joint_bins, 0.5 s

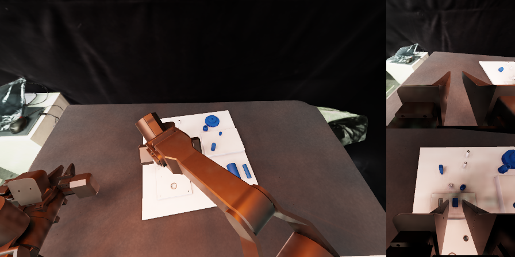R joints 39 125 97 -35 15 26, 437 42 55, 51 7 -85, 15 -99 0, 25. L joints 10 63 19 26 -1 0, 340 313 138, 93 18 -31, 19 -98 0, 23. Camera 164 -24 556, 59 -2 -81, -2 -100 1

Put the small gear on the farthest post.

53 144 175 72 88 54 75 128 128 128 128 128 128 68
